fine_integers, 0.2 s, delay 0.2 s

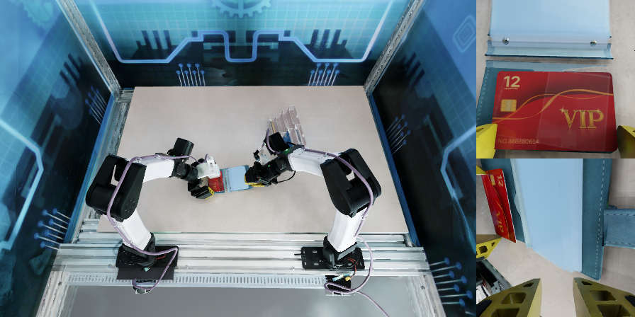R 258 -35 42, -11 67 -74, 7 -73 -68, 23. L 273 116 15, 7 -59 -80, -99 -16 3, 84. Camera -159 -6 953, 50 1 -87, 1 -100 -1
25845,-3514,4234,-23946,-1383,939,2261,27340,11600,1546,20124,-17016,6336,8432

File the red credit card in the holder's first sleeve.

25820,-4060,3071,-23968,-1203,663,2172,28121,10816,3642,20580,-17605,6131,7354
